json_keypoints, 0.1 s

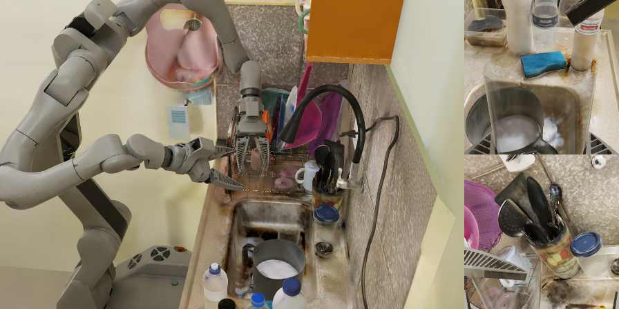R 447 -194 431, 73 50 -47, 31 -85 -42, 114. L 490 -95 366, 10 -76 -64, -99 -12 0, 71. Camera 553 -1302 1246, -9 82 -56, 99 11 0
{"right": {"points": [359.7, -253.7, 487.3, 426.7, -137.0, 459.3, 467.8, -251.3, 402.4]}, "left": {"points": [478.5, -3.7, 443.1, 444.8, -101.0, 366.4, 535.2, -89.6, 366.4]}}

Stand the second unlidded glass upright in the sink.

{"right": {"points": [371.1, -217.3, 484.6, 432.0, -94.6, 461.8, 482.7, -210.6, 402.2]}, "left": {"points": [478.3, -3.7, 443.1, 464.9, -98.4, 366.4, 515.0, -92.1, 366.5]}}
